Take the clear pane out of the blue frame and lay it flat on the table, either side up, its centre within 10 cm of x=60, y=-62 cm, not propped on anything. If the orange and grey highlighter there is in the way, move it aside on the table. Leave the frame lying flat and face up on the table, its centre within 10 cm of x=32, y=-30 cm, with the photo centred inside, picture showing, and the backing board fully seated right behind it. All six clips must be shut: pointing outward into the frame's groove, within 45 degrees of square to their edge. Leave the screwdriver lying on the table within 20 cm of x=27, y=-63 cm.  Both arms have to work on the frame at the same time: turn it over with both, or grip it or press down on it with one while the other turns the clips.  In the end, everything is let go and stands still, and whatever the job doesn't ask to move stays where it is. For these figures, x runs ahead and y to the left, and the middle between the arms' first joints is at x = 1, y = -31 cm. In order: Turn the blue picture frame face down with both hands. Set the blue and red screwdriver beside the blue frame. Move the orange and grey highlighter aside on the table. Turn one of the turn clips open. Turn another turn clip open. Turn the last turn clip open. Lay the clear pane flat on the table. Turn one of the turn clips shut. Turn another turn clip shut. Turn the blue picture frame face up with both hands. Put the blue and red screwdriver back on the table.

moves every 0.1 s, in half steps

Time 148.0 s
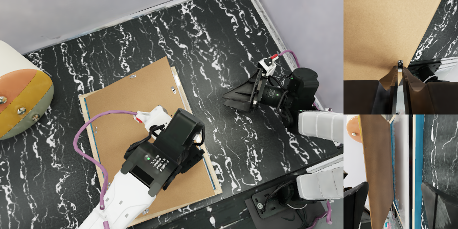C573 R539666314409523535527596507076 L515654270530590531571457555007

R502484529508514501500 L479404492518508468494
R482488521506514500500 L478404492520508469494
R462494505504510501500 L474406490520508469494
R442504489 L472410489522508470494
R436512478495504502500 L469412491521506472494
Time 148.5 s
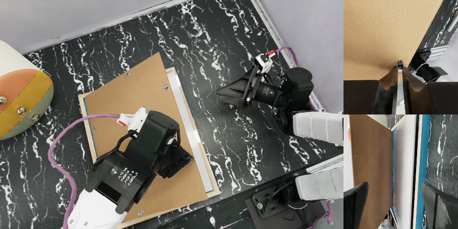C573 R533663316410520539527595513076 L509646267540585534565447554007

R441520476490506503500 L469420493522504476494
R448524479489506502500 L470426495520504480494
R463522484491508501500 L477434498521504484494
R473520481491504501500 L485442501519504488494
R480520480489502500500 L493448502519504490494
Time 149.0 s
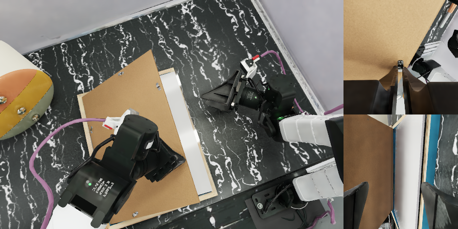C573 R524664313410520539527596512076 L505642266545582536561442555007

R483522477489498500500 L497450503519506490494
R486524475488498498500 L497452503518506492494
R488524474490498498500 L497450503518504492494
R488524474490498498500 L497450503518504492494
R488524474488496498500 L497454503516504491494
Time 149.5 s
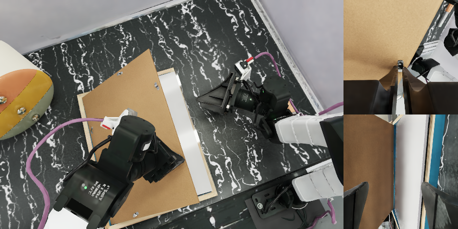C573 R520665311409521536527596512076 L504640266546580538561440553007

R488526474488496498500 L500462504514504492494
R493524478488498498500 L504478506508504495494
R496522482490500498500 L506490507505502498494
R501520485490502498500 L506494507
R501520485490502498500 L507496505
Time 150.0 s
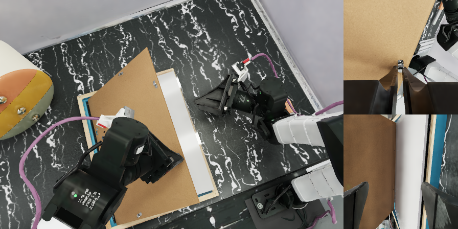C573 R519666310409521535527596512076 L504637266548577541560437549007

R501520485490500498500 L505496504
R502520484490500498500 L506496502
R503518486492500499500 L504498501
R502510490494500500500
R501502496
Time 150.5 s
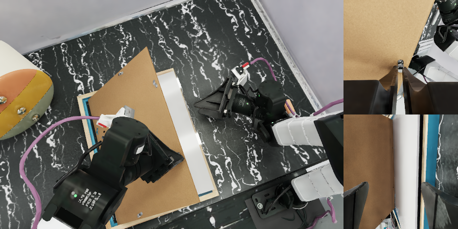C573 R519669308409524534528596507076 L504636266548577542560436548007

L504498501
hold
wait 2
L500504500
L499504502
R504500495504504501500 L498504499
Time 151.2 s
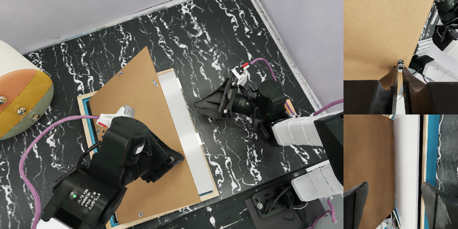C573 R519668308409524534528596507076 L504636267549577542560436548007

R510504491506510502500 L496504499498500499494
R508510490504510501500 L493504495
R500512496502508501500 L490504492
R492508505502506501500 L486504491
R489508507 L481504489
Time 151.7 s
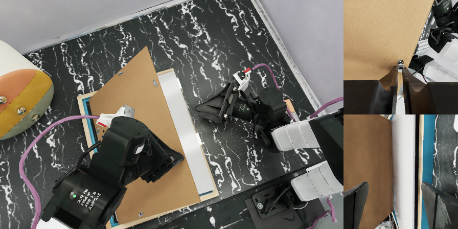C573 R520670306410523538528596507076 L504636267549576542560436548007

R487506506500506500500 L477506487
R483504504500506500500 L475506486
R476504502500506500500 L474506484
R473504498 L476508485
R470504495498504499500 L478512483
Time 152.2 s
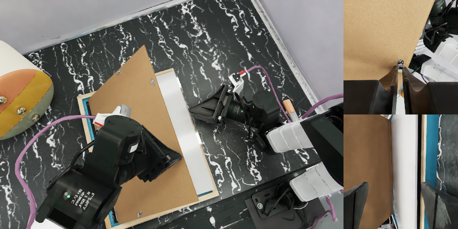C573 R515671304410523538528596507076 L503635267550575542558434548007

R468502494 L480514484
R472502494498500499500 L480514484
R474502497 L480514484
R485508501497500497500 L480514484
R489514502495500496500 L483510487
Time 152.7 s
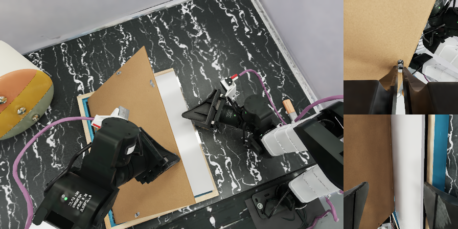C573 R511672301410524536528596506076 L501635266550576542558435548007

R494512504492502493500 L488508491
R498512506490504492500 L493506495
R495502507491504490494 L497506497
R495492507491506490494 L499504497
R489478507493506489487
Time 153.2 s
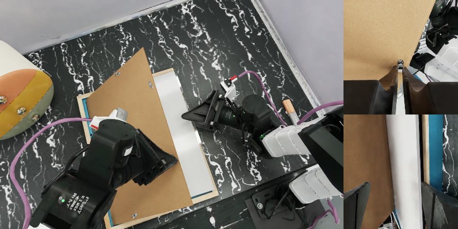C573 R511673300411529536532595502071 L500636265550576541559435548007

R482462508498504493491
R475452510502504494485
R471450508502502494490
R468450505502502494485
R469448503502502494491
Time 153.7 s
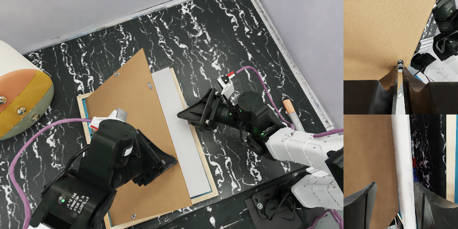C573 R507666300412531537534594502053 L500636265549577541560436548007

R470448501504502495485
R471446502503502497490
R474446505503502497485
R474444505503502497491
R474440505505502498485
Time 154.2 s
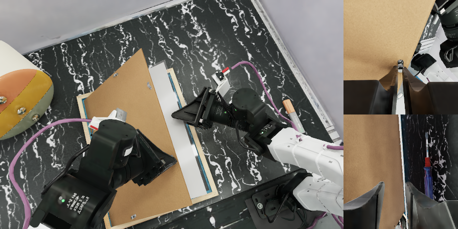C573 R502658298413533536537593504030 L500636265549577541560436548007

R473438503506502500490
R479450505504502500493
R481452506506502502493
R481454506506500502493
R481450506507500505494
